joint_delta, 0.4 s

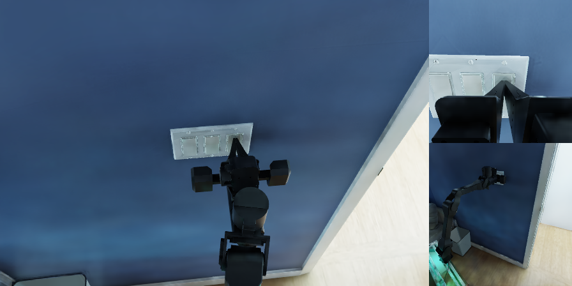R joints -13 114 115 -1 -12 0, 602 -97 415, 100 -1 0, -1 -100 -1, 0. Camera 157 -8 1160, 52 -5 -85, -11 -99 0

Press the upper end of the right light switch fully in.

R498482469515498498500
